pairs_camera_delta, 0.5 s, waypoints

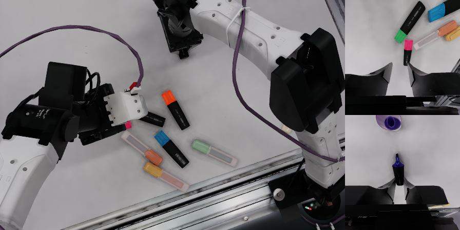R 23 -176 748, -6 -5 100, 96 -28 4, 26. L -168 6 668, 29 -6 95, 33 94 -4, 49. Camera 734, 0 -14 -99

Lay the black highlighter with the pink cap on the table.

R: position x=-2 y=-2 z=-2 rotation rx=+0.2 ry=-0.5 rz=+0.0 grip=-17 | L: position x=-1 y=+28 z=+9 rotation rx=-4.7 ry=+1.6 rz=+3.1 grip=+1
